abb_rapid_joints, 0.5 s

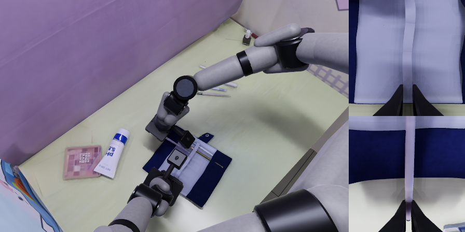R joints -51 19 -74 -79 -70 -31 -51, 453 13 21, 26 5 -96, -17 99 1, 5. L joints -68 48 -110 -98 41 5 -12, 301 107 24, 8 -50 -86, -99 -17 0, 10. Camera 103 303 889, 35 -37 -86, -72 -69 0
T_ROB_R: MoveAbsJ [-50.6,18.9,-73.6,-79.2,-70.4,-31.4,-51.1], vmax, fine, tool0;
T_ROB_R: g_MoveTo 5.2;
T_ROB_L: MoveAbsJ [-67.8,48.0,-110.4,-98.4,41.0,5.1,-12.3], vmax, fine, tool0;
T_ROB_L: g_MoveTo 10.2;

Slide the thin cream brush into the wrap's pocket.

T_ROB_R: MoveAbsJ [-50.8,21.0,-75.0,-82.9,-69.2,-29.7,-52.7], vmax, fine, tool0;
T_ROB_R: g_MoveTo 0.0;
T_ROB_L: g_MoveTo 0.0;
